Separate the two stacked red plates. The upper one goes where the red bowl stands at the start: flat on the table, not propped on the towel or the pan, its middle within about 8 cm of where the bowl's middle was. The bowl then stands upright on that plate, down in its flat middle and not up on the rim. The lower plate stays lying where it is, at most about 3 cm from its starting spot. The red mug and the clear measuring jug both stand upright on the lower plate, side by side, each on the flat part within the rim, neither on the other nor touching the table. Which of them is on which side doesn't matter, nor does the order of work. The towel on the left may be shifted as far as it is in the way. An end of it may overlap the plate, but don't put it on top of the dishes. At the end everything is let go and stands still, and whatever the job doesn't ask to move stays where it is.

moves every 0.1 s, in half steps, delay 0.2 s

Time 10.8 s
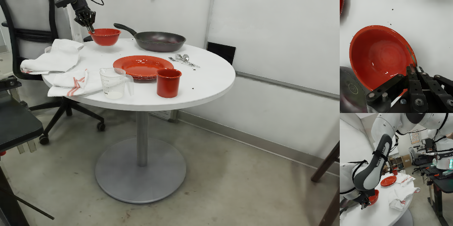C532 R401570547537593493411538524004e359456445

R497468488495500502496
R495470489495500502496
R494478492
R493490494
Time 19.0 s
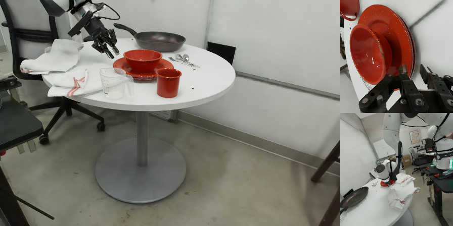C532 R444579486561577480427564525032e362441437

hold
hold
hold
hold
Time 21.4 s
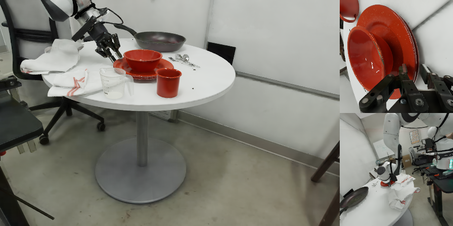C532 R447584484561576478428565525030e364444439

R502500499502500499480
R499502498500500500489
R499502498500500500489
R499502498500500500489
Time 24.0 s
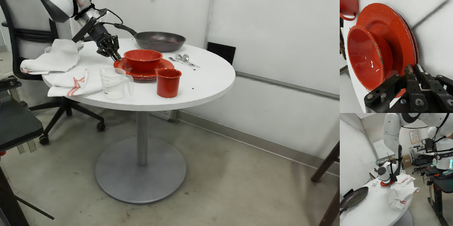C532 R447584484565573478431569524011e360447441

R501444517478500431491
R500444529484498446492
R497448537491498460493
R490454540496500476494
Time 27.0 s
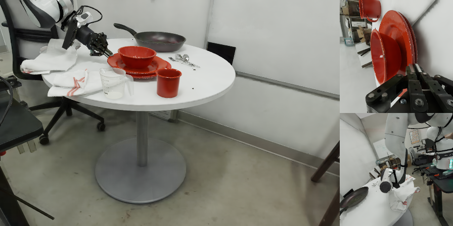C532 R439580488582549471453587516006e345454446

R503500497
R504498498
R504498498
hold
R504498498502500499521
R504498498502500499521
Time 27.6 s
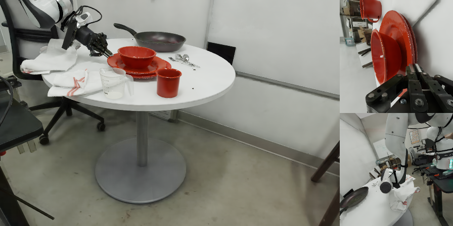C532 R439580488582549471454587515006e345454446

R502500499502500499520
R499500503502500499511
R495504502
R493508503
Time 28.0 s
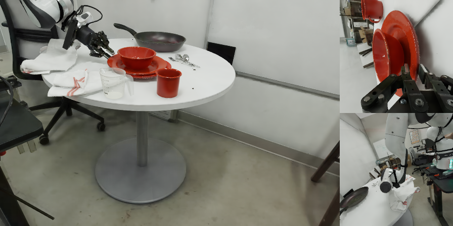C532 R440579487583548471455588516026e345454446

R494508501
R496508500
R497508499
R497508499
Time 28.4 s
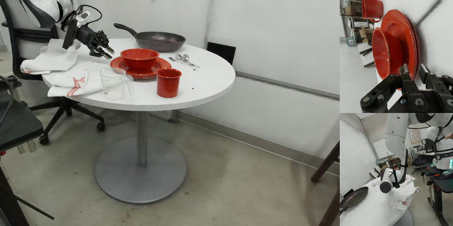C532 R440579488583548471455588516026e345454446

R498506501
R498506501
R504508500
R510512498
R514512498
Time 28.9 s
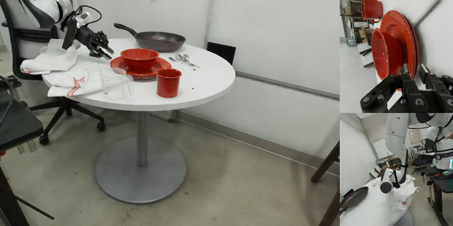C532 R439580487583548471455588516026e345454446

R517514499
R514510502
R512508508
R509506511
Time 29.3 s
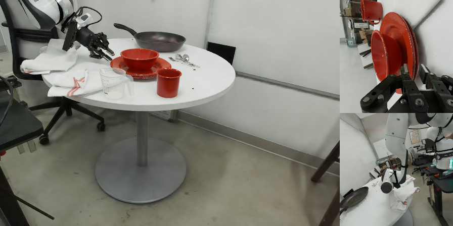C532 R440581485583547470455588516026e345455446

R508506512
R508506512501496502474
R508506512501496502474
R508504512501498502476
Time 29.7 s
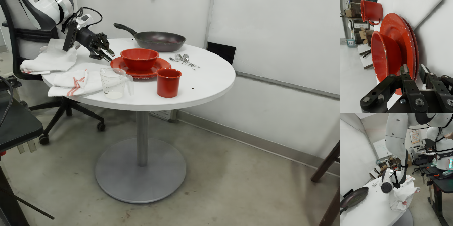C532 R440581485583548470455588516019e345455447

R509502509501498502486
R508502507
R504500505
hold
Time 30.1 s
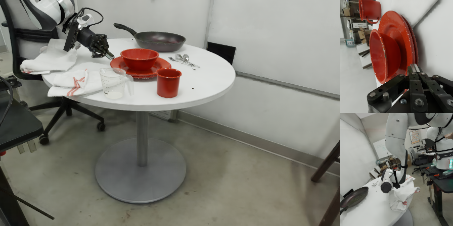C532 R441582487582549471454587517000e346456447

hold
hold
hold
hold
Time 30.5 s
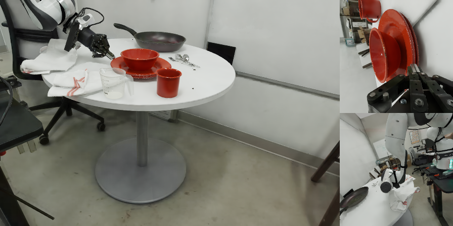C532 R442582487582549471454587516000e346456447

hold
R499490498498500495500
R499480498496500486500
R499454498492500477500
R499430498490500467500
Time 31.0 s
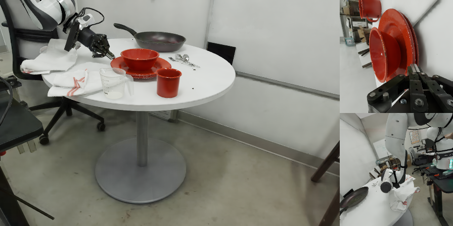C532 R442582487583548471454588515000e345456447

R497420499492500468500
R496420502494500472500
R497434499496502477500
R498444495499502483500
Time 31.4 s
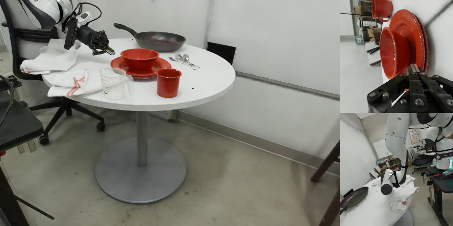C532 R442574488588537470464593510000e342456447

R499458492501504487500
R499464492502504490500
R497468493502502490500
R495470494503502492500
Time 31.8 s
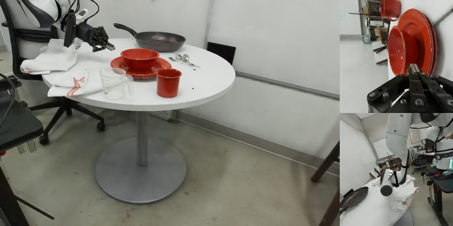C532 R442571488589534469467594509000e341455447

R495472494503502492500
R492472493503504492500
R492476493502502495500
R492482493
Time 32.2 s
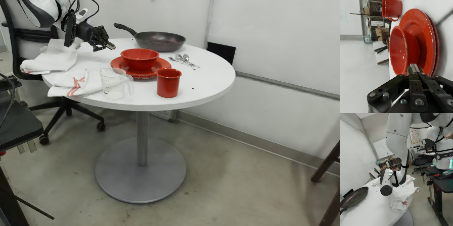C532 R443570488590532469469595509000e340455447

R493490490
R497496488
R499500492
R500502496
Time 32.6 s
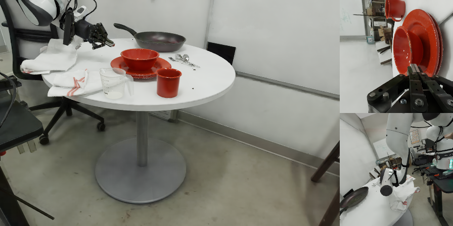C532 R442567487590531469471595510000e339454446

hold
hold
R501504502
R501504502
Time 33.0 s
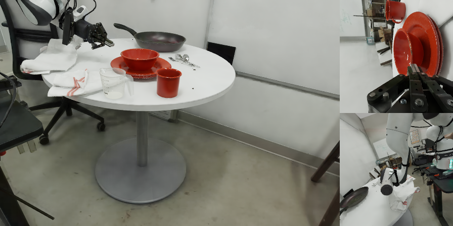C532 R442567486590531469471595510000e339453446

R501504502
R501504502
R501504502
R501504502
R501504502
R500510504503500507532
R500518504506500517532
R500530504513500534530
R499538503515502548521
R497540499517502558511
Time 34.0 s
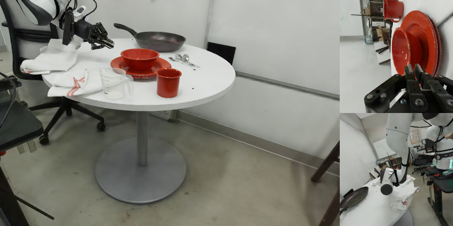C532 R442569488589536471466593512020e341452445

R495540498517504562500
R490536498516502561500
R487534499517502556500
R485528500512502545500
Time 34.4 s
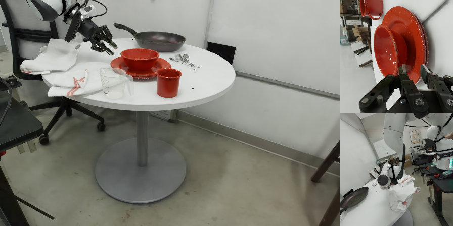C532 R443576488575561475443580520032e351446442

R482522499509500533500
R482514499504500523500
R482510499501500513500
R482506499500500509500
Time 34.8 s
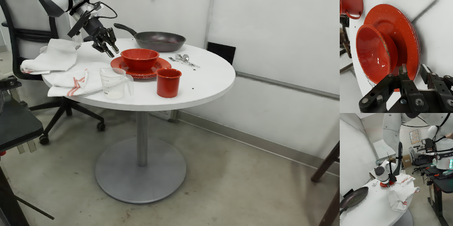C532 R443579488564574479430567525032e359442439

R484506498499500507500
R488504497499500507500
R492502497
hold
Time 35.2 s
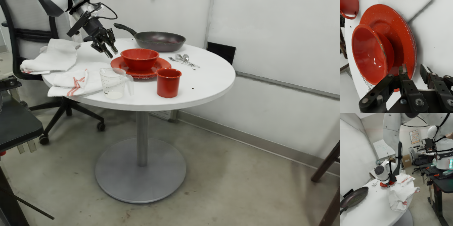C532 R441580489562576479429565525032e360442438

hold
hold
hold
hold
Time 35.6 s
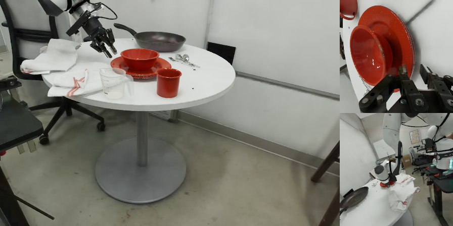C532 R441580488560577479427564525032e360441438

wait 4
R506506499
R510512498
R518522496
R524530494
R523532496
R522530499
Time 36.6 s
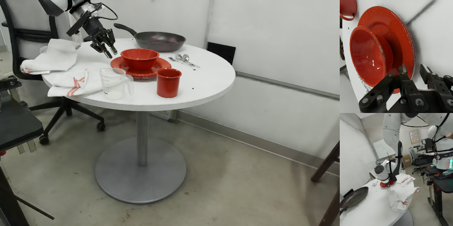C532 R442581487559577478427563526032e362442438

R519524507
R516516510
R516512515
R516510515
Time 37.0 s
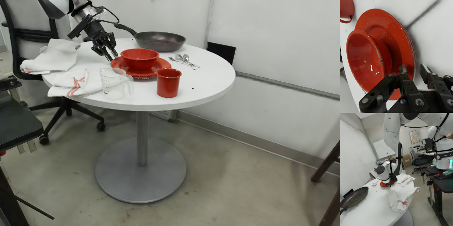C532 R442583485559578478427563526032e362443438

R516510515500498496468
R516510515500498496468
R515510513500498496470
R512508508500498496480
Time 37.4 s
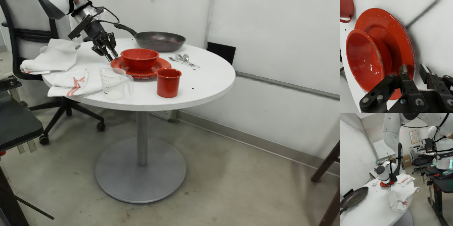C532 R443583486559578478427563526020e363443438

R511506504498498496490
R504506500499498498491
R501506497499498498491
R498506496499498498491
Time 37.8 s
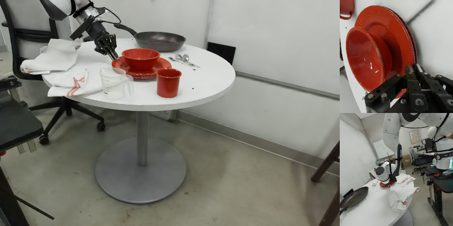C532 R445583488560577479427564526009e363445439

R497506497
R497506497
R497506497
R497506497
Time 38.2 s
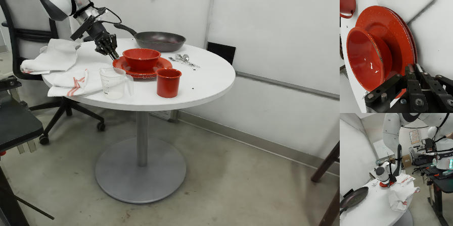C532 R445583487561576479428565525009e363445439

R497506497
R497506497
R495506498
R495506498
R495506498
R495506498
R495506498
R495506498
R495506498
R495506498
R495506498
R495506498
R495506498
R504506494
R514506492
R525504487
R535504484500502500491
R526488488494502481491
R514474496487502462491
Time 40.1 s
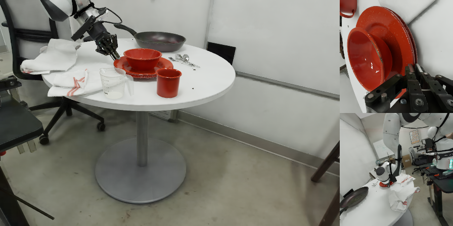C532 R447583487562576479428565525009e361446440

R504458500480502446492
R496442506477502436492
R495428513482500447493
R500414515490500463494
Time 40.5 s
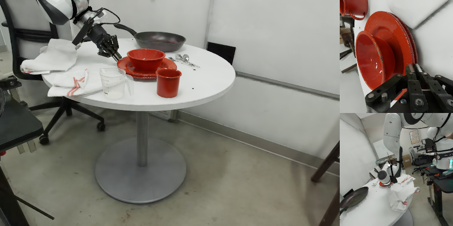C532 R448583484574561473442579519006e356450443

R495418518496502477495
R489424514499504487495
R477436513500506491495
R464442512501506493495
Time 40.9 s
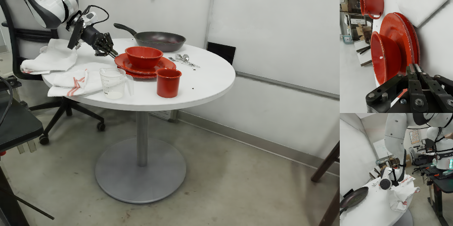C532 R445579487583549473453587514005e346454446

R465456509500506496495
R469470505501508497496
R479484498502508499496
R489496494502510499496
